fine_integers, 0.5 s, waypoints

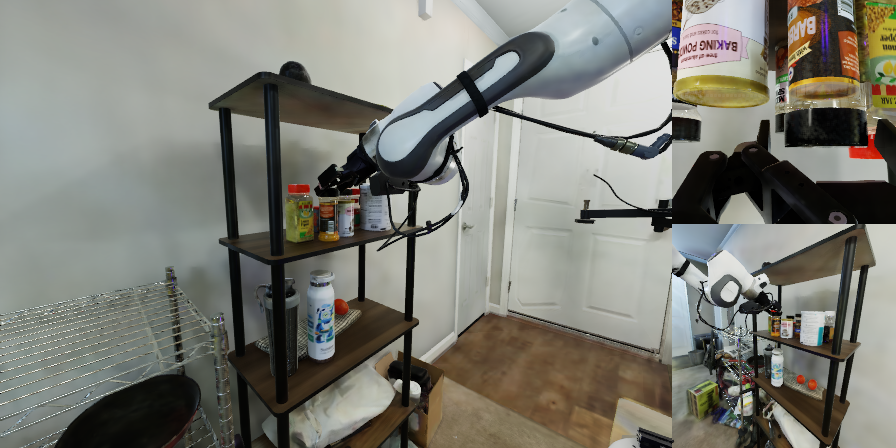R 679 105 478, 84 13 -53, -15 99 0, 76. Camera 128 552 504, 75 -64 -16, -65 -76 0
67909,10507,47813,-1665,21221,877,7592

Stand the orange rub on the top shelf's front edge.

67723,10452,47621,-1621,21279,863,7190
